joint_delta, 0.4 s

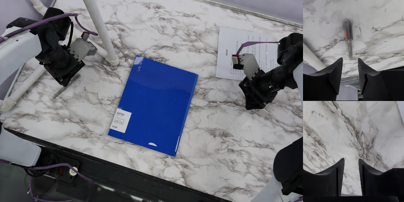R joints 2 128 110 -80 -16 -63, 382 -274 69, -15 28 -95, 88 -41 -26, 32. L joints 5 102 70 -58 0 33, 277 347 59, -2 0 -100, -48 -88 1, 32. Camera 129 -11 748, 23 7 -97, 29 -96 0

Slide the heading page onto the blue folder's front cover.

R493590650451584347499 L500500500500501500499
